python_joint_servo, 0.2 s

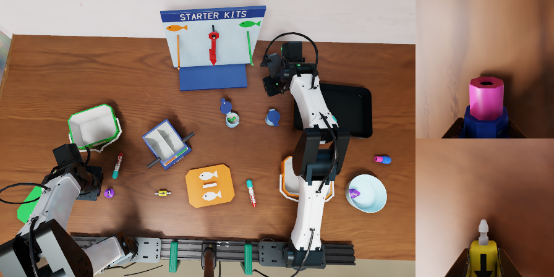R joints 4 148 125 -49 -7 -20, 567 -208 17, 30 14 -94, 40 -92 -1, 15. L joints 28 88 38 -35 -8 -58, 194 386 18, 0 17 -99, 100 -7 -1, 23. Camera 145 6 874, 25 1 -97, 3 -100 0
right.servo_j([0.065, 2.581, 2.185, -0.857, -0.120, -0.357])
right.gripper.move(0.015)
left.servo_j([0.491, 1.543, 0.656, -0.619, -0.134, -1.019])
left.gripper.move(0.023)

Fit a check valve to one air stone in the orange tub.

right.gripper.move(0.000)
left.servo_j([0.491, 1.543, 0.655, -0.618, -0.134, -1.019])
left.gripper.move(0.000)
